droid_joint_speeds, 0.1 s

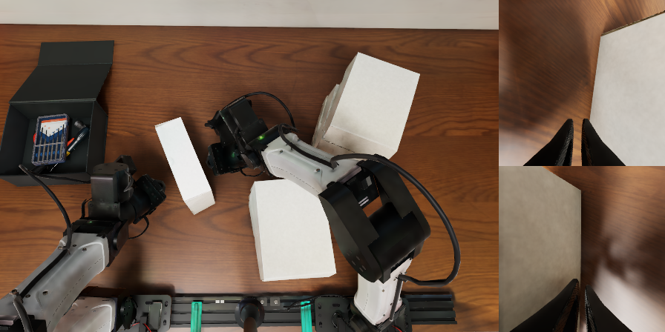R joints 36 117 72 -17 -27 22, 330 81 41, 6 59 -80, 40 -75 -53, 3. L joints -3 71 17 1 16 -45, 269 197 40, 57 -28 -77, 41 -71 57, 5. Camera 66 13 790, 33 -3 -94, 1 -100 3

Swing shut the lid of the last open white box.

[-0.23, -0.26, 0.26, -0.61, 0.08, -0.20, 0.96, 0.19, 0.46, 0.00, 0.56, 0.41, 0.13, 0.95]
